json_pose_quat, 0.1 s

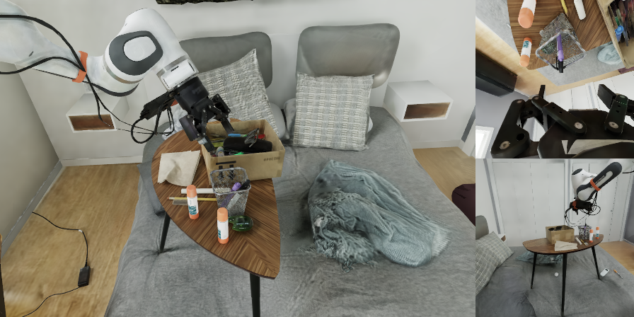R 750 -104 216, 33 -51 -80, 84 54 1, 88. Camera 462 -728 652, 38 72 -58, 88 -47 0
{"arm": {"position": [0.750, -0.104, 0.216], "rotation": [0.280, 0.458, 0.830, -0.150], "gripper": 0.088}}

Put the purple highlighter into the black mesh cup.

{"arm": {"position": [0.745, -0.103, 0.217], "rotation": [0.275, 0.457, 0.833, -0.148]}}
